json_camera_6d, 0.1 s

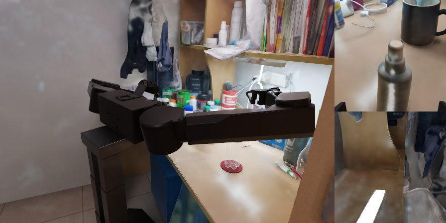R 428 -89 972, -25 -29 92, -97 11 -23, 90. L 2 5 1274, 90 33 -29, -40 33 -85, 72. Base. Camera 540, 0 -94 -34
{"right": {"position": [0.428, -0.089, 0.972], "rotation": [0.031, 0.950, 0.311, -0.967, 0.107, -0.232], "gripper": 0.090}, "left": {"position": [0.002, 0.005, 1.274], "rotation": [0.185, -0.882, -0.434, -0.402, 0.335, -0.852], "gripper": 0.072}, "base": [0.000, 0.000, 0.000]}

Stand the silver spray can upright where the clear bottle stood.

{"right": {"position": [0.427, -0.089, 0.972], "rotation": [0.031, 0.950, 0.312, -0.967, 0.108, -0.232], "gripper": 0.091}, "left": {"position": [0.002, 0.005, 1.274], "rotation": [0.185, -0.882, -0.434, -0.402, 0.335, -0.852], "gripper": 0.073}, "base": [0.000, 0.000, 0.000]}
